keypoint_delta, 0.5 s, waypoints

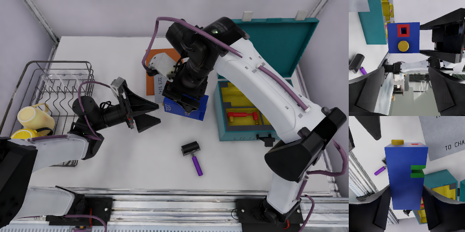R 43 516 293, -29 95 6, 29 3 96, 56. L -57 537 263, 93 1 36, 0 -100 2, 86. Camera 728, 0 90 43, 100 0 0

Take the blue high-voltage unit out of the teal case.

R495498495504501515493499484 L500500500500495500500504500
